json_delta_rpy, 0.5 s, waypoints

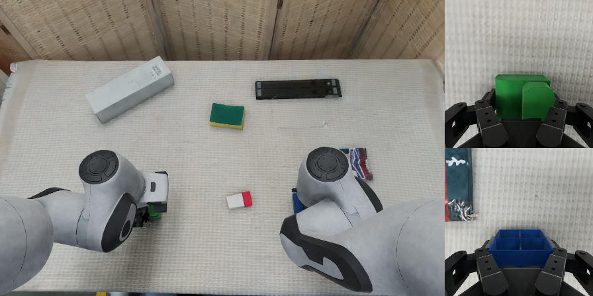R 419 -231 32, 0 -15 -99, -100 -4 0, 60. L 417 200 20, 0 -4 -100, -100 -4 0, 59. Camera 234 -12 857, 39 2 -92, 1 -100 -2

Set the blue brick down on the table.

{"right": {"position": {"x": -1.0, "y": 0.3, "z": 1.8}, "rotation": {"roll": 0.0, "pitch": -0.3, "yaw": 0.0}, "grip": 1.00}, "left": {"position": {"x": -0.2, "y": 0.1, "z": 2.0}, "rotation": {"roll": 0.0, "pitch": 0.1, "yaw": 0.0}, "grip": 0.99}}
